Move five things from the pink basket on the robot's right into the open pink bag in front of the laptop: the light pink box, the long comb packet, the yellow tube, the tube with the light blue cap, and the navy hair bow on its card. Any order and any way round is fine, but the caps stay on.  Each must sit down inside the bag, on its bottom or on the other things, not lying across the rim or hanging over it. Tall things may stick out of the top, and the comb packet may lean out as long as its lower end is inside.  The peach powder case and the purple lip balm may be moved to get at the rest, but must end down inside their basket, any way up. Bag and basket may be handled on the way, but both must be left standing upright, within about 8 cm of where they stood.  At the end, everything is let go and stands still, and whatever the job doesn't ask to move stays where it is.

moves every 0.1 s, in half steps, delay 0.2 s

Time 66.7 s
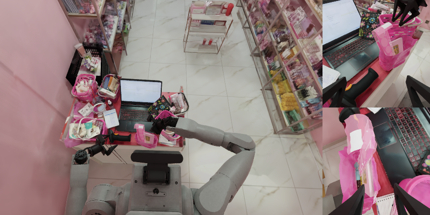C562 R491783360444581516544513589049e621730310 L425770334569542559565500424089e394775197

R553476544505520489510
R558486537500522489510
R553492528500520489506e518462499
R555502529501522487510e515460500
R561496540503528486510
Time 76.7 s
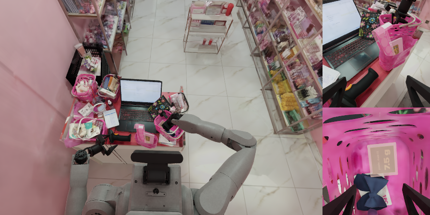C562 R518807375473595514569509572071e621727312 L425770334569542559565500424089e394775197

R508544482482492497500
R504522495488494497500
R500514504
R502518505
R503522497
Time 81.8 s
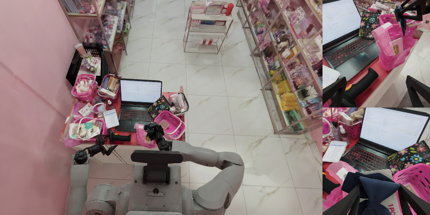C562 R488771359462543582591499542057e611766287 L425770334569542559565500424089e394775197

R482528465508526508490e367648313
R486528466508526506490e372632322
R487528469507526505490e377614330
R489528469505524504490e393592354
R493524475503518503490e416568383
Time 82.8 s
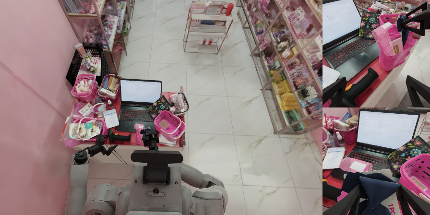C562 R483775351473536589596502528057e588791256 L425770334569542559565500424089e394775197

R502494505
R502498505
hold
hold
hold
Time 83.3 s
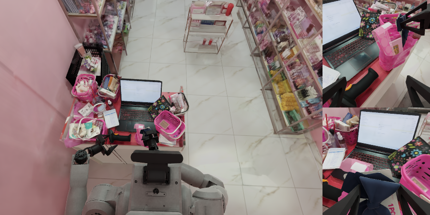C562 R483775352473535590596502528057e588791256 L425770334569542559565500424089e394775197

hold
R506522500494502498490
R515544500489504495490
R512554498487502495490
R502552494487500495490e475514455
R498544495491500496490e462520445
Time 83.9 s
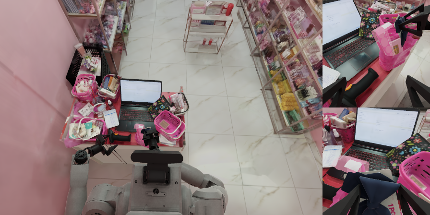C562 R484779353475539589596501527057e587791255 L425770334569542559565500424089e394775197

R493538491491502501490
R485526485493498501490
R494520493
R498514499
R498516499
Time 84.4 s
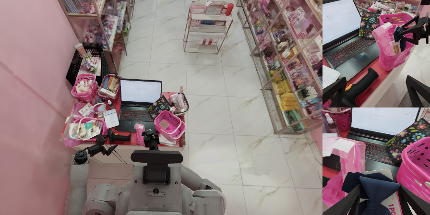C562 R485788352476546586596500526057e583794248 L425770334569542559565500424089e394775197

R497516497e490504483
R497516497e491504481
R498522495
R493514495
R495506496499500502520e489504485
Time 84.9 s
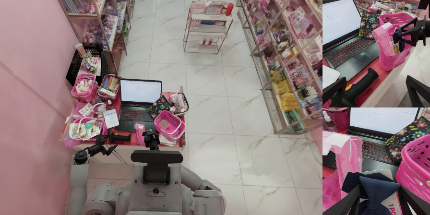C562 R485791353477545586597499526057e583794246 L425770334569542559565500424089e394775197

R497500497499500502520e488504487
R496502494497500501514
R495502496
hold
hold
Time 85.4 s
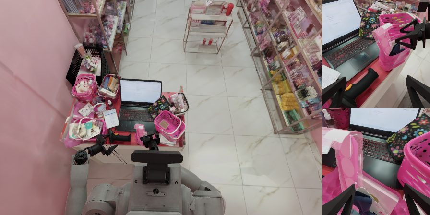C562 R485792352477546586596500526075e582794245 L425770334569542559565500424089e394775197

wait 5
R502474496498486499500
R500446494496474498500
R512426496495472496500e532488528
R520424504494474493500e529486536
R519436491488474493500
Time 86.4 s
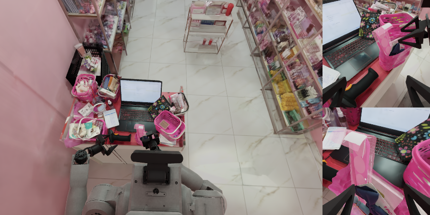C562 R483787350466549580592501538075e585793247 L425770334569542559565500424089e394775197

R518438483486472492500
R529434493489476489500
R532432496490476487500e617402646
R524454499493482491500e589420608
R522468500495488491500e563442573
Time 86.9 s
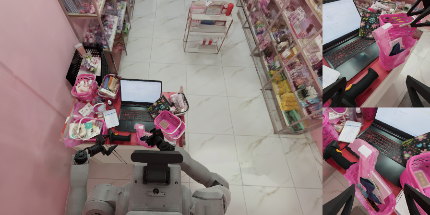C562 R487772347453560564581502558075e596786261 L425770334569542559565500424089e394775197

R519476506500496494500e535464540
R511488509
hold
R498504495
hold
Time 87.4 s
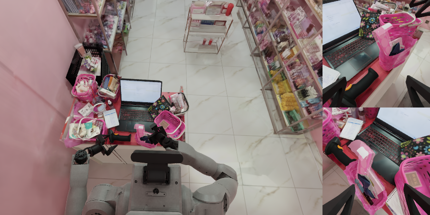C562 R491767348453563561579499562075e605778273 L425770334569542559565500424089e394775197

hold
hold
hold
hold
hold
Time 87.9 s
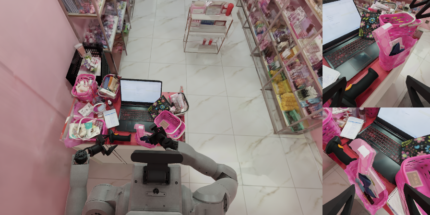C562 R490768348452563561579500562075e605778273 L425770334569542559565500424089e394775197

hold
hold
hold
hold
hold
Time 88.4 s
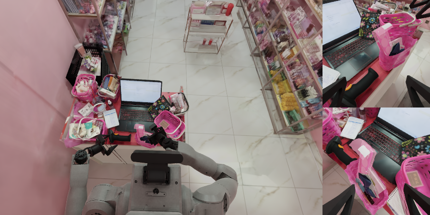C562 R490768347452563561579500562075e605778273 L425770334569542559565500424089e394775197

hold
hold
hold
hold
hold
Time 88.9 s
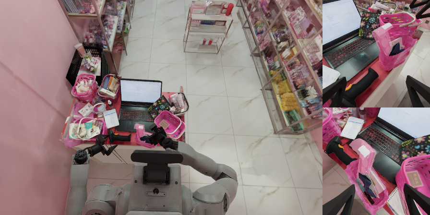C562 R490768347452563561579500562075e605778273 L425770334569542559565500424089e394775197

done
